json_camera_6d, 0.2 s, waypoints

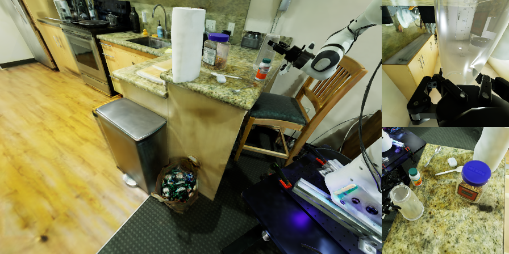R 441 -477 843, -76 -63 17, -56 51 -65, 77. Camera 319, 6 -76 -65
{"arm": {"position": [0.441, -0.477, 0.843], "rotation": [-0.323, 0.591, 0.739, -0.565, 0.507, -0.652], "gripper": 0.077}}

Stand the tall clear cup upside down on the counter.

{"arm": {"position": [0.441, -0.476, 0.844], "rotation": [-0.323, 0.590, 0.740, -0.564, 0.507, -0.651], "gripper": 0.088}}
